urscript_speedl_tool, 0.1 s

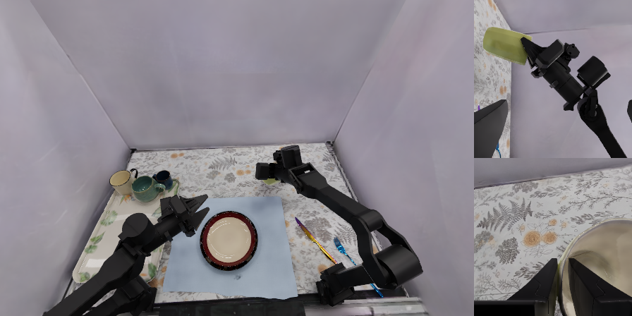R 128 625 483, -31 63 71, 95 28 17, 6. L -107 533 277, 79 3 62, 8 -100 -5, 86. Camera 797, -1 75 66, 100 2 0

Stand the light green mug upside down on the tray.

speedl(in_tool([-0.005, -0.004, 0.006, 0.00, 0.00, 0.00]), a=5) # right
rq_move(255) # right
speedl(in_tool([0.009, 0.015, -0.002, -0.08, 0.00, -0.20]), a=5) # left
rq_move(2) # left
